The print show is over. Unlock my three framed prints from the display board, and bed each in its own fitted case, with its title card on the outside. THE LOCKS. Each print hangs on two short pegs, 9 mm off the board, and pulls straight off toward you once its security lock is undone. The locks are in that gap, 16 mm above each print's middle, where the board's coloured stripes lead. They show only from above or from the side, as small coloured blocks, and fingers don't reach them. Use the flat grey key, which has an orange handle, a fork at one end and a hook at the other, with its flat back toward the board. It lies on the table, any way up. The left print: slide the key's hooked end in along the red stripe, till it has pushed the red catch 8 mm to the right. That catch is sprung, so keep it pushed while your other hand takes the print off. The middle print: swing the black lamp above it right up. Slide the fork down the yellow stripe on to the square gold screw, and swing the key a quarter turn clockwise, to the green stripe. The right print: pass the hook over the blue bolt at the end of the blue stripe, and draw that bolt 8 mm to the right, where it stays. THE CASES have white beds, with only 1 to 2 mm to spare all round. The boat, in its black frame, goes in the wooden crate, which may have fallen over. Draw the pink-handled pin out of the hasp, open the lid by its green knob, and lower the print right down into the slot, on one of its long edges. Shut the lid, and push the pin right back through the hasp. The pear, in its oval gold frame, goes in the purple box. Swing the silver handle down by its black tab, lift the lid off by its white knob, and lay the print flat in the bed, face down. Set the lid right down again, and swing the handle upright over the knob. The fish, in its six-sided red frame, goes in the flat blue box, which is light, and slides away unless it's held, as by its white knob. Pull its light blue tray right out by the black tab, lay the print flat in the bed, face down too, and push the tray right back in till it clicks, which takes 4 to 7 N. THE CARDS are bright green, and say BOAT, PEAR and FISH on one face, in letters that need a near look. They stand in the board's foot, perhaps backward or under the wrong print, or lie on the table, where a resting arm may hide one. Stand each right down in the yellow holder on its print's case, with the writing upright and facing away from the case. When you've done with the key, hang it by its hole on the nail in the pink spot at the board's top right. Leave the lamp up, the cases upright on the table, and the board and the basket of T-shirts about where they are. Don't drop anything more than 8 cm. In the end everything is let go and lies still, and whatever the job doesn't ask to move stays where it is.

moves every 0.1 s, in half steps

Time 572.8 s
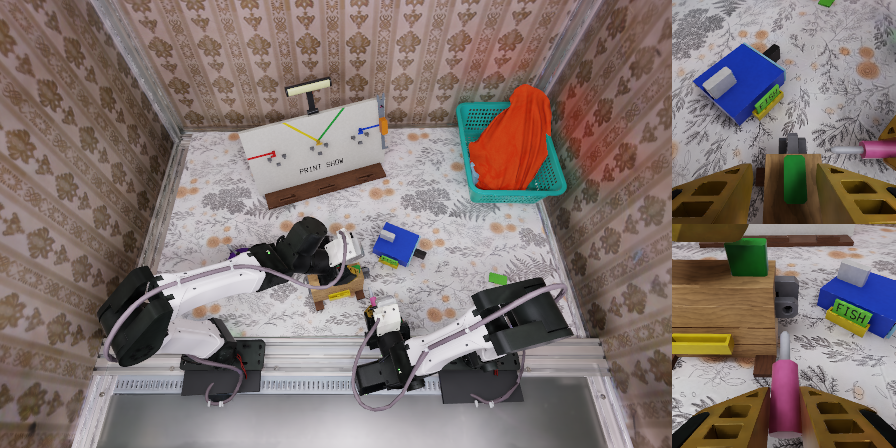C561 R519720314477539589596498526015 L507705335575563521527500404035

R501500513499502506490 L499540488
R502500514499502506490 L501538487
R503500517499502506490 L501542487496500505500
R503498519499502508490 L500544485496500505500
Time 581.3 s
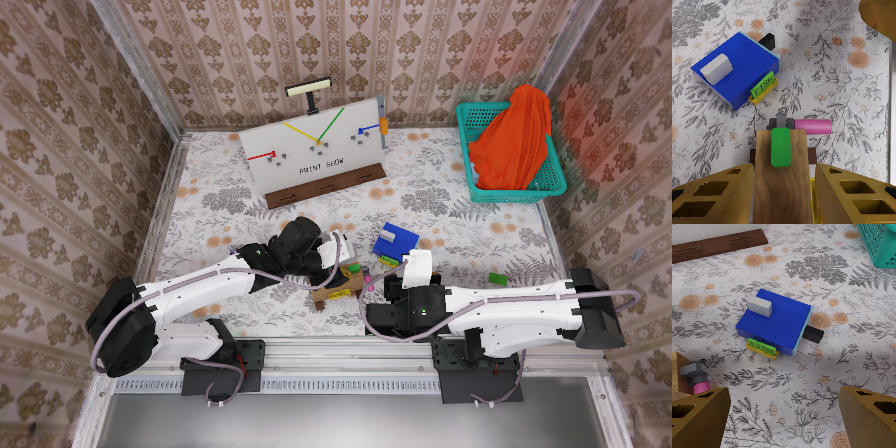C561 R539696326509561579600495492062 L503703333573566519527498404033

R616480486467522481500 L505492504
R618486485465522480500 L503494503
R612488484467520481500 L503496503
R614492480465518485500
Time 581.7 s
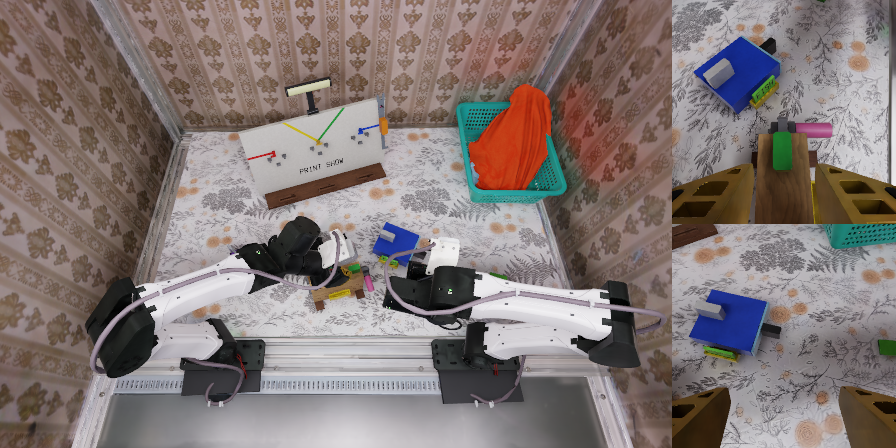C561 R553693328520569569597495477062 L503702333573565520527499404033

R613500478465514489500
R613504478465514491500
R610516474466510494500
R606532473466506494500
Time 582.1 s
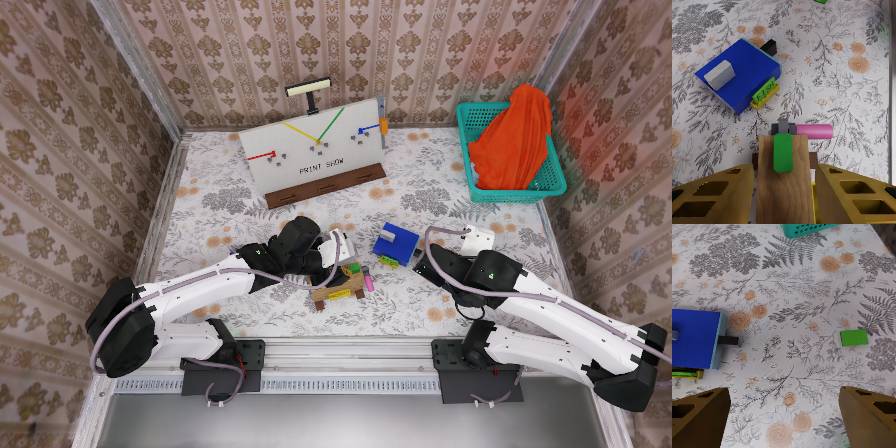C561 R570692329528576559592496461062 L503702333574565520527499404033

R600544472465504495500
R560540474470494498500
R541546481477486503500
R533558489481484509500
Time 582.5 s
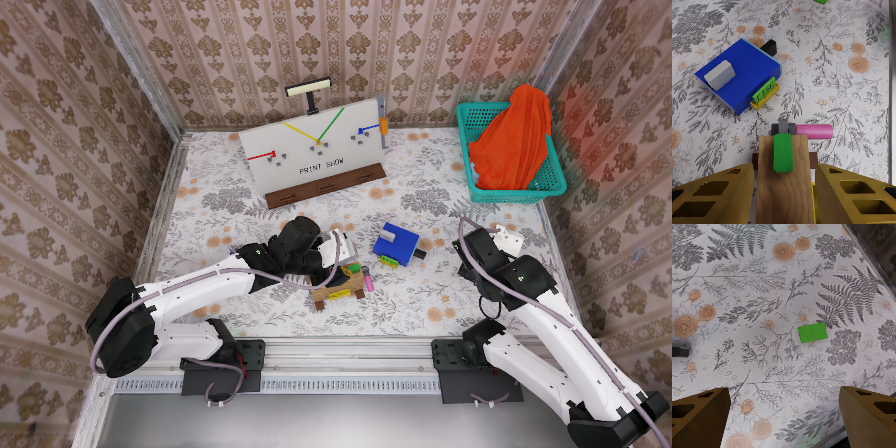C561 R585697327535581548587492451062 L503702333574565520527499404033

R549564489486492511500
R527548494492486514500
R507540505496476514500
R497538512498474514500
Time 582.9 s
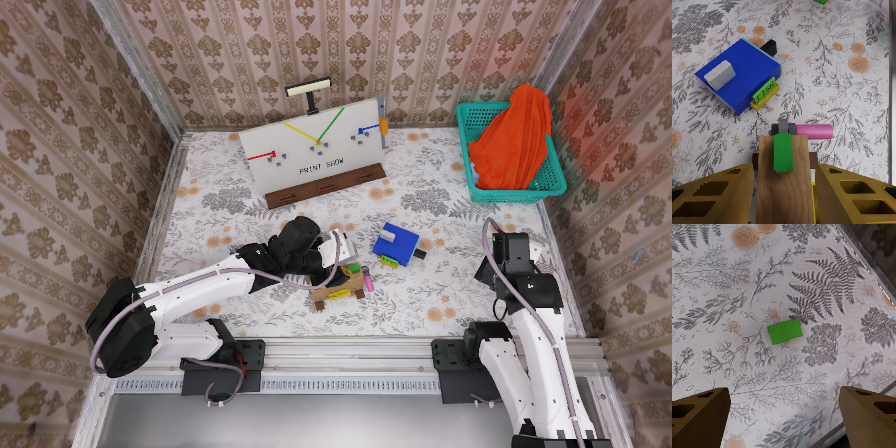C561 R594703325535583542583493445062 L503702333574565520527499404033

R498538510501480513500
R496532509503482512500
R491526511503482512500
R489522510504484511500
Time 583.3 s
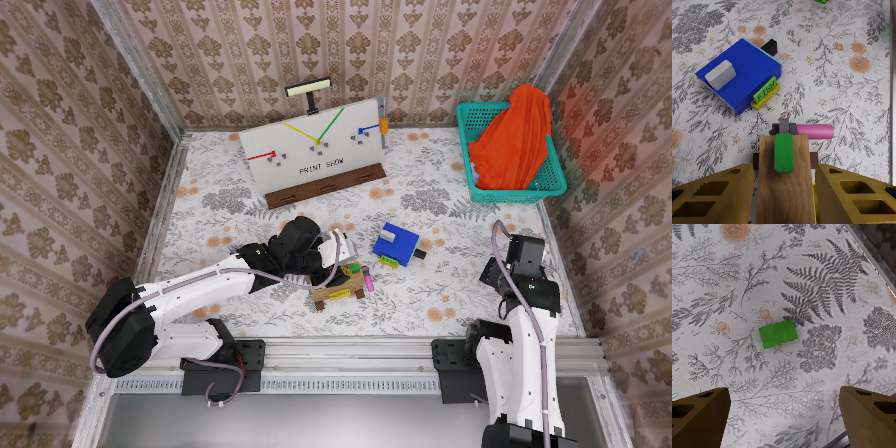C561 R598708326533584542583495445062 L503702333574565520527499404033

R488520508504484511500
R488520508504486511500
R489520506504488511500
R488520508504488511500
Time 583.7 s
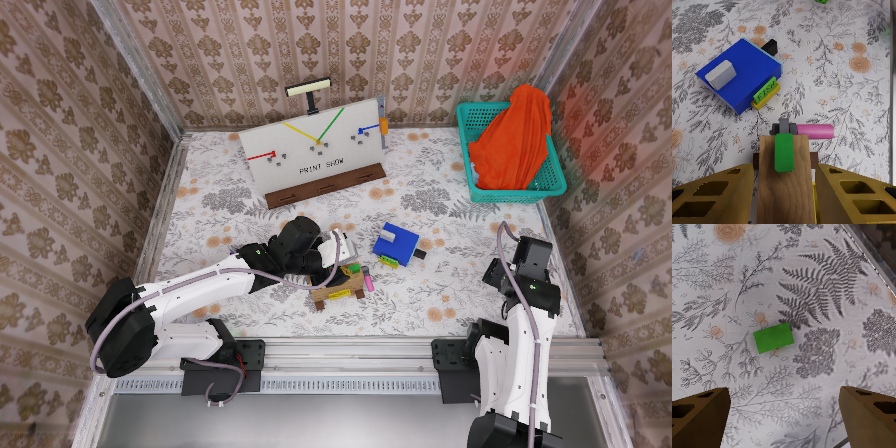C561 R600710326533584542583496445062 L503702333574565520527500404033

R483516508504488511500
R482514507504488511500
R477510507502486510500
R478512506502488510500
